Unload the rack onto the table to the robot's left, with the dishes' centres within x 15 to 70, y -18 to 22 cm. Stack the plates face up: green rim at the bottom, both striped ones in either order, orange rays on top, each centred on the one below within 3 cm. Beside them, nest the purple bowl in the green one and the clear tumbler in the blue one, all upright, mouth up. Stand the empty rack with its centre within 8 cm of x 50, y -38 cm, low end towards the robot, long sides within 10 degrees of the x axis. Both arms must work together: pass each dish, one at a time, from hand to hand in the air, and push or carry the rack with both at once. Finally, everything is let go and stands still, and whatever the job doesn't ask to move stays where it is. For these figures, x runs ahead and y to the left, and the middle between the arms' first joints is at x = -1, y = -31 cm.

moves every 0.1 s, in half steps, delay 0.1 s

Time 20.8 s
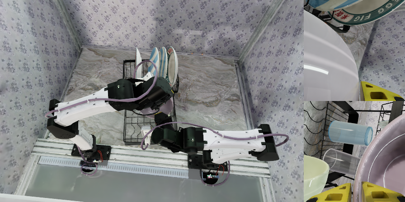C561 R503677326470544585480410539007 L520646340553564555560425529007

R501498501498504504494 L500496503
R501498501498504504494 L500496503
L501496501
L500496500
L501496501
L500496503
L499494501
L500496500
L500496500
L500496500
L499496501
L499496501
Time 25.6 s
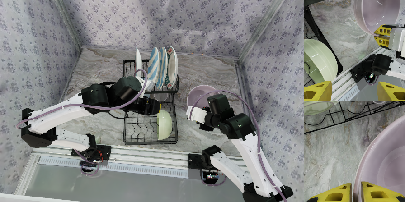C561 R551682329483589543533463587007 L506658327574564520564442450041

R489568512462510539494 L500560476525564492500
R480546507474502537494 L504538475519552488500
R474546507481498539494 L501534475518550487500
R474550510485498540494 L499534474516548485500
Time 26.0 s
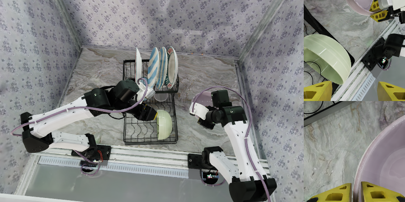C561 R555692333483594529544481588007 L504667326576564509553446434041

R480560510486502542494 L493544477515546487500
R477564504488500538494 L488556471518550487500
R467558502492496536494 L485564468518554484500
R460534501498492534494 L488548468515548484500
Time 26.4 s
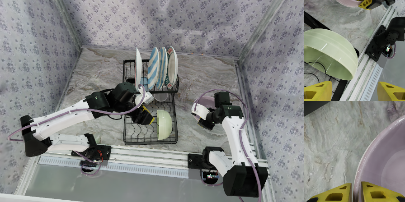C561 R559706335478595523551491586007 L501679325578562499538451422041

R459510502501492531494 L491542468514546482500
R459492499503492530494 L494534466514544480500
R459488496501494528494 L489538467512540481500
R460490488496494528494 L491534468511536482500
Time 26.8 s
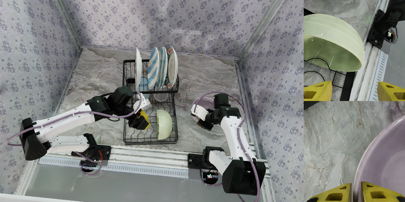C561 R559708337476594525550490586007 L498688322579560490524454414041

R458490483496494528494 L496516474507530483500
R460492482493494528494 L504510475505524485500
R461492481494494527494 L510510475504520486500
R466492482494496524494 L510516475501518489500
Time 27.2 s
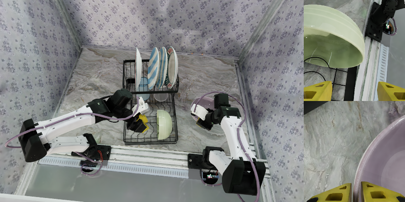C561 R557708337473593525550491586007 L497691321581558487516457411041

R470494484495496521494 L510518475499518490500
R475494487493496517494 L511516474499518490500
R481494490497498511494 L513520472499518493500
R488494495498498507494 L513524472498516494500
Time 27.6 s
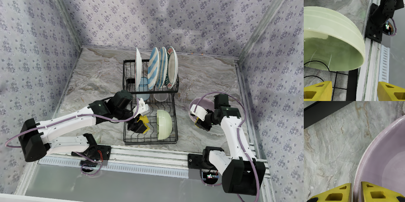C561 R555707336466591522549496587007 L499692321582556486513458410041

R493496498 L509522474496516496500
R497496500 L504516478496514496500
L502512482496512496500
L501512480495512497500
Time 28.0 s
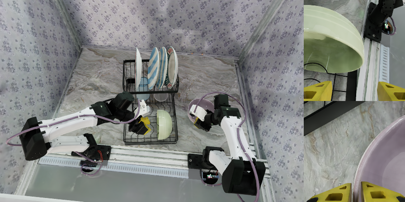C561 R554707335464591522548498587007 L500693320582555485511459410041

L500514479496512498500
L500514479494512500500
L498512480496510498500
L499506487496508498500
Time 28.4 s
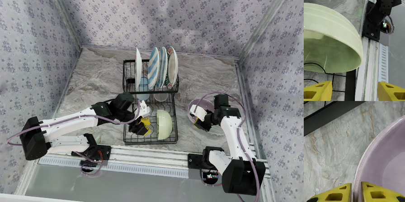C561 R554707335464591522548498587007 L500694319582555482509458410041

L500500492
L502496496
hold
hold
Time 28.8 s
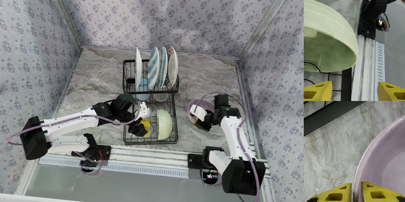C561 R554707335464591522548498587007 L499695317582554479506456410041

hold
R500524503 L524512494501500501500
R500548503 L549524486503502503500
R501562501 L568536483
R503566503 L574536493503494503500
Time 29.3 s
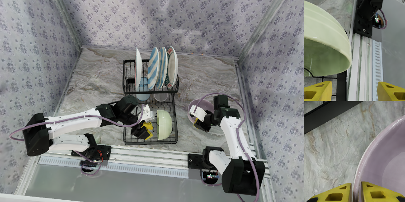C561 R554711334464591521548499587007 L505699313579556473501456410041

R501542510 L571528504504488499500
R503524516506502500494 L565522509504486496500
R503512516507502499494 L549504516505486493500
R502512511 L533492519505486493500
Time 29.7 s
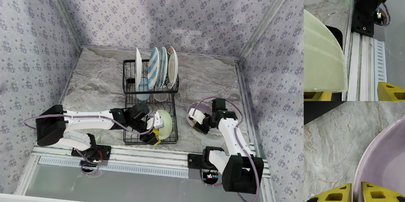C561 R554715335464591521548499587007 L513706310577557473501456410041

R500514506 L519486521503486495500
R501514504500502500522 L513488518503488497500
R501512501500502500522 L509492516501490499500
R500510497497502500516 L508492515501490499500
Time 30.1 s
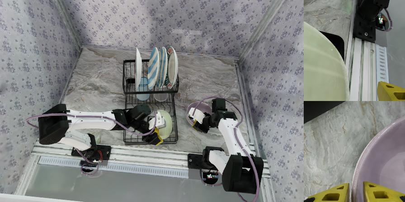C561 R554715337465590525548494587027 L514705311579556475502457410041

R498514486493500501500 L506492513501492499500
R500514482490500501500 L506494510
R499512484490502501500 L505494506
R499506487493500501500 L504492504
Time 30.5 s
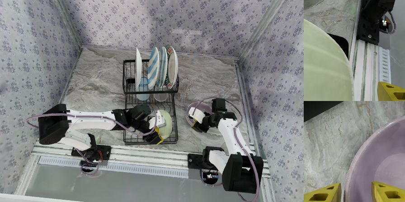C561 R554716337465590525548495587027 L515705312580556478506457410041

R499504487494500500500 L504494502
R505490485 L504494502501500499460
R511478485 L503496500501500499460
R514468485 L501496499500502500481
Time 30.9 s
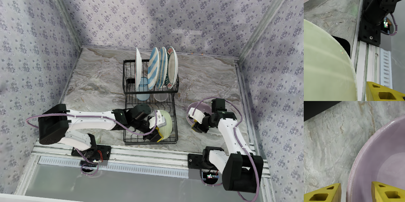C561 R554716336465591523549497587027 L515705312580557479506457410013

R512464492 L503490503502502496493
R510460499506496500500 L503490503502502496493
R507462499506496500500 L503490500502502496493
R507462499506496500500 L503490497
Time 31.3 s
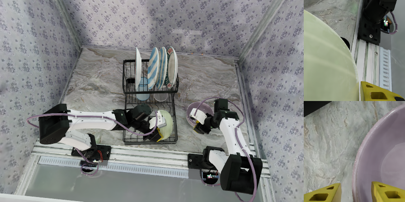C561 R556714334465591521550500587027 L515706312579557478507457410008

R507460499506496500500 L501490499
R507460499506496500500 L503490500
R507460499506496500500 L503490500
R504468499506496500500 L501490499
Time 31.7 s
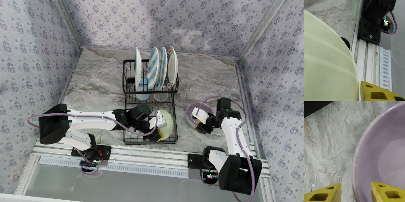C561 R558711334465591521550500587027 L515706312579557478507457410008

R503472500507496499500 L503492497
R501476501507496499500 L501492499
R501476504507498499500 L501492499
R501478504507498499500 L501492499
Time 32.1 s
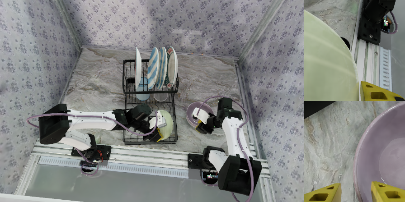C561 R558711333464591520549500587027 L515706312579557478507457410008

R501478504507498499500 L503492500
R501480504 L503492500
R500488503 L503492500
R500496500 L503492500
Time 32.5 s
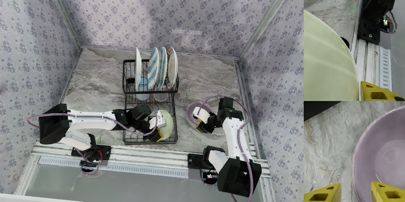C561 R558708333465591523549497587027 L515706312579557478506457410008

L503492500
L503492500
L503494500
L504494502
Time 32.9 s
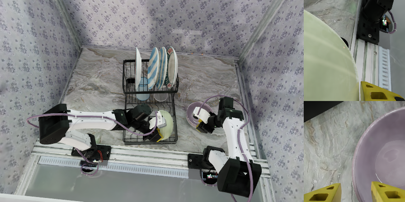C561 R558708333465591523548497587027 L515705312579557477506457410008

L503494503
L503494503
L503494503
L503496503
L503498503
hold
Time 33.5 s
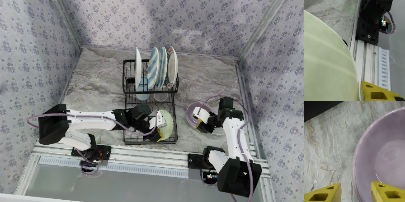C561 R558708333465591523548497588027 L515705311579556477505457410008

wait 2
R484480485499496493527 L499498501502500493493
R468462470501490486527 L494498502502500487493
R457448452502486482513 L491498502502500485493
R462450440500490479500 L486508496499500484493
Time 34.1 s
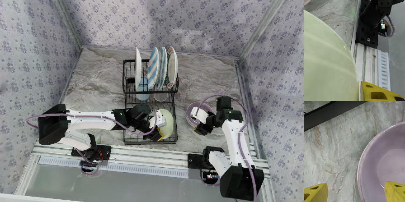C561 R553703331465590524542492590053 L516703312582553479504458409008

R471458435496494477500 L482520492496502490493
R489478451493502480500 L484526491496502496493
R494478457497504481500 L488522492496502496493
R494472457501502483500 L491516492496500493493
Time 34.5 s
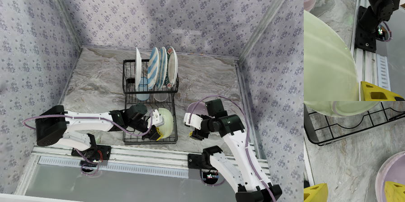C561 R545695320468592523531487594053 L515702313585548479501458409008

R482458449507492483500 L492516494496500490493
R493466468506500486500 L491520492496500493493
R495466473509504489500 L500516494496500496493
R492464475510504491500 L509512495496500496493
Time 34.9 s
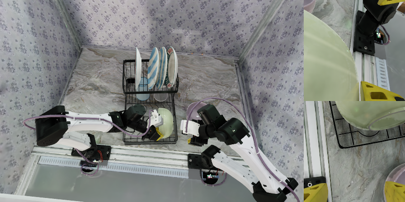C561 R541688311468592522519483597053 L516702313588543479499459409008

R477452465516494494500 L516512494
R487462485514504495500 L513518494
R478468493516510497500 L513510497
R465472497517514495500 L514496495
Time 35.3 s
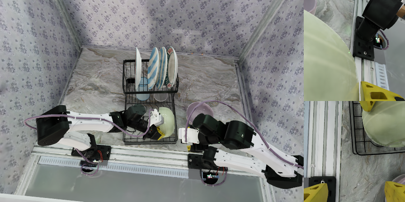C561 R537681302464591521507480598053 L517701313589541480498458409008

R446464484520504496500 L517480495
R456472502520514498500 L513490494
R452480506524522500500 L502482493494500508493
R443484500528522502500 L489474494492498512493
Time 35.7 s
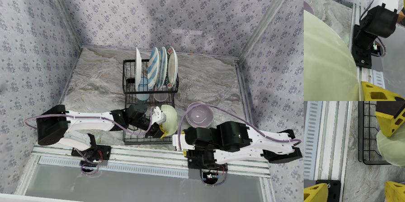C561 R530677296465591523500476597053 L520694314590538480497459409008

R424482484534516502500 L483456493489496512493
R439486498528520504500 L485460495492496509493
R438494502534524508500 L489472502485490510493
R432498499541524509500 L491494511476482518493
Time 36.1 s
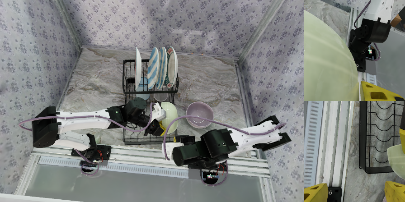C561 R521678290470591530497468595053 L520685313590538480497457410008

R426496489543520512500 L491508514472478522493
R417510494550522511500 L490502519467472524493
R415522501554524513500 L491490526465466523493
R432508507546520518500 L493490525472472517493
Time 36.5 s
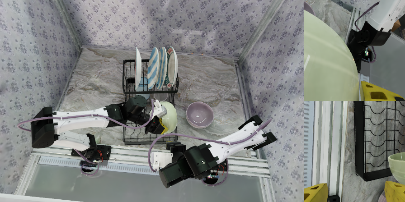C561 R512683286476585546500452588053 L519683314589541482507447416008

R435510520538514522500 L491484526471468515493
R441514536531510523500 L490484528468464518493
R451512533526506520500 L491480529462460520493
R467514529523506511500 L490476531459456520493
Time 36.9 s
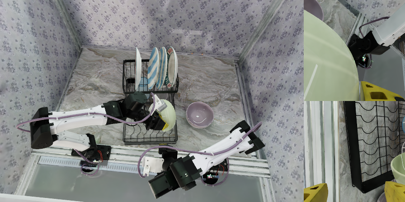C561 R504686287475578557509443582053 L520676318589544488523435428008

R476506518522502507500 L490476531459456520493
R483504517521500505500 L487482528456454523493
R486502518521500505500 L487486525456454523493
R488502516520500504500 L489490521455452524493
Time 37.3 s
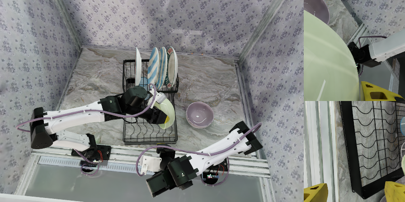C561 R503687288474577558510442581053 L520668321589546495535426443008

R489502515518500502500 L492502518456454529493
R492498512514500504500 L496512514454454530493
R495496510511500503500 L502530509456454534493
R498494507507500502500 L505550506454454538493
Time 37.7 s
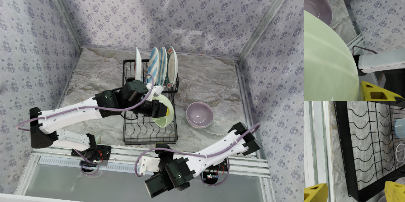C561 R501688289474573563511437577053 L520659323587549503547418466008

R500496503 L504568504456454544493
L502576506458454546493
L498586504460454549493
L496592504462454550493
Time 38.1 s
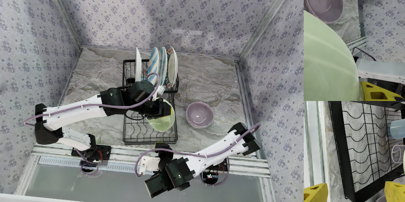C561 R501687290473571565512435575053 L523659322580559507559420491008

L489600502464454553493
L483606502467456553493
L479594503476464545493
L473592503480468544493
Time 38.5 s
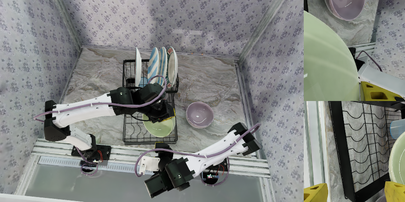C561 R501687290473571565512435575053 L525667322569572508570431515008

L473586503482470543493
L474584501485472543493
L474584501486474542493
L470578500489478539493
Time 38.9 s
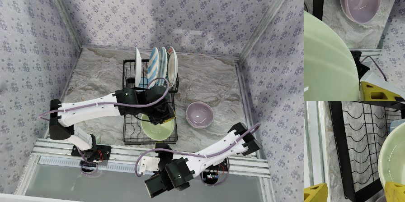C561 R501687290473571565512435575053 L525670322563577509573437526008

L467576500489478539493
L466576501491480538493
L466578501491480541493
L466580501491480541493
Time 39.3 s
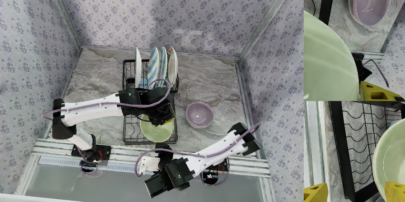C561 R501687290473571565512435575053 L525672323559580509574441533008

L466576498492484539493
L466570498495486537493
L466564498497488532493
L467562500497490532493
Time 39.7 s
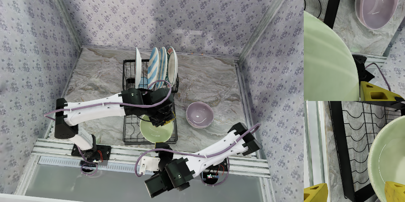C561 R501687290473571565511435575053 L525674323557582509575444536008

L467562500497490532493
L467562500498490531493
L467558500498492531493
L469544498497494524493
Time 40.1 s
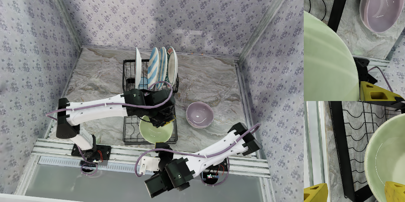C561 R501688290474571565511435575053 L524678323551585511577449538008

L472530498498496518493
L477518499499498511493
L485514498500500508493
L489510497
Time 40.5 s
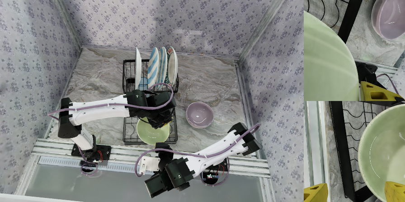C561 R501688290474571565511435575053 L522681323545588511579454540008

L493508495
L495506497
L496506498
L497506500
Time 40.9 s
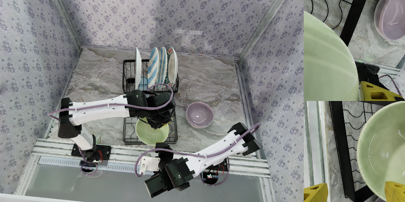C561 R501688290474571565511435575053 L521681323544589511580455540008

L499504499
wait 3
R488516516501504501500
R477534534501506501500
R477534531
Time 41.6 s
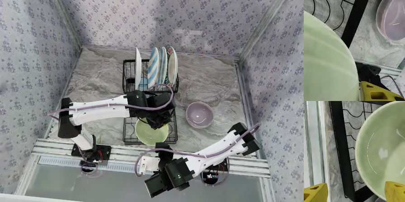C561 R501688291474571565512435575053 L521682323544589511580456540008

R475542533
R474540525500500503500
R473542530
R476538524
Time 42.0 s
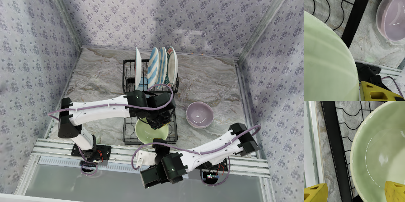C561 R498693297478571567514435574053 L521682323544589511580456540008

R479534519
R481530514
R484528515
R485528513
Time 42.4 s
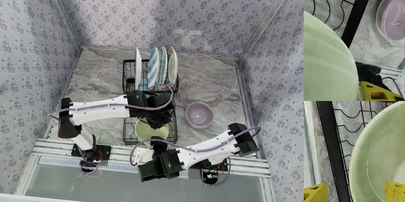C561 R496696300477571567514435574053 L521682323544589511580456540008

R488528513
R488528513
R489526512
R491522508
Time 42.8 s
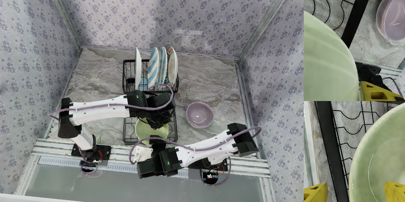C561 R495698302477571567514435574053 L521682323544589511580456540008

R493516504
R494514502
R494514502
R497512503
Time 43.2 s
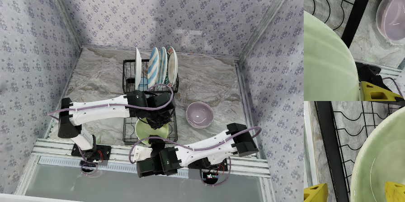C561 R494700302476571566514435575053 L521682323544589511580456540008

R496506501
hold
hold
hold
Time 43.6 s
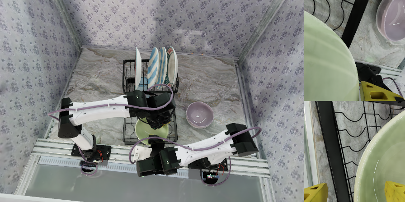C561 R494700302475571566514435575053 L521682323544589511580456540008

hold
R503502500501500499460
R503502500501500499460
R503502500501500499466
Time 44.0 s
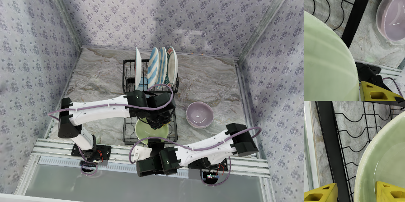C561 R494701302476571566514435575015 L521682323544589511580456540008

R501500501500500500486
R501500499499502501492 L500496503
R503498500497506505494 L498496504
R503498500497506505494 L498496504
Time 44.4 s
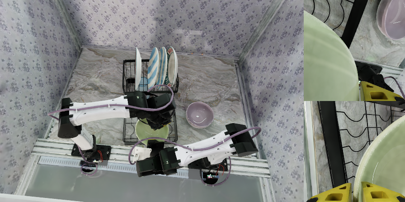C561 R494701302476571566510434574007 L521683322544589511581456539008

R503498500497506505494 L500496503
R501498499497506505494
R501498501497506505494
R501498499497506505494
R501498499498506504494
R503498500498506504494
R500498500498506504494
R500498500497506505494
R500498500497506505494
R500498500497506505494
R500498500497506505494
R500498500497506505494
R500498500498506504494
R500498500498506504494
R500498500497506505494 L500496500499500499521
R500498500497506505494 L500496500499500499521
L499498501500500500516
R498488510513492494494 L495512497
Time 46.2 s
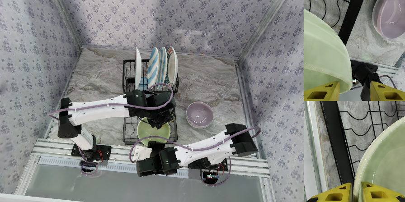C561 R494702301476575562521441578007 L522680323546588511578453541027

R498484513516488491494 L493518495501504507500
R498484513518488490494 L495520494501504507500
R498486513516488491494 L481494493500504506500
R499486511515490492494 L466468492500504506500
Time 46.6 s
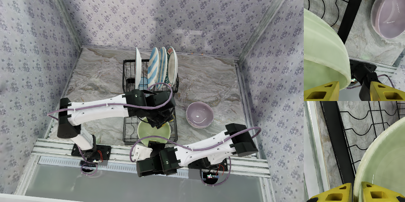C561 R494702301476574563520440578007 L521680323546588511579453541027

R498490507512490492494 L452442494
R498492504507492493494 L445418498503502500500
R499494501504496496494 L445422504
L435442520504502499500
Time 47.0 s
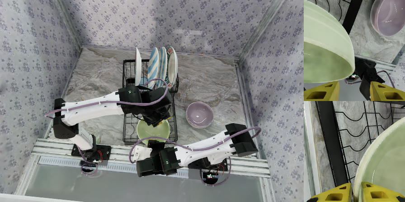C561 R494701303476571566515435575007 L516671322547588511578453541027

L429462534506502500500
R497498497 L424470547507502499500
R497498497 L443482529506506500500
R482492495493496498494 L445490528506506500500
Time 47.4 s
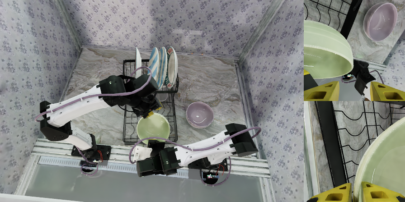C561 R494701303476571567514434574007 L505660330551584517574447542027

R466488492489494497494 L443496529506506500500
R452484489483492493494 L435496542506502498500
R461492486482492495494 L449498530506504498500
R457490485476488492494 L449496527507506496500
